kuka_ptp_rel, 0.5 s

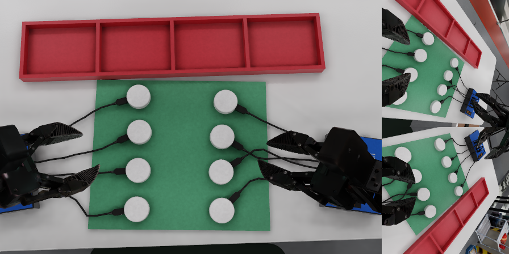R joints -28 -69 41 -128 -54 42 15, 407 -134 141, 34 61 -71, 87 -49 0, 30. L joints -23 77 -38 -127 54 36 -19, 408 175 140, 36 -61 -70, -86 -51 0, 58. Camera 298 4 842, 21 -1 -98, 1 -100 1

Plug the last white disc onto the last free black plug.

R: GRIP(31.4)
L: PTP_REL {A1 0.12, A2 0.12, A3 0.18, A4 -0.26, A5 0.18, A6 0.12, A7 0.22}
L: GRIP(58.9)
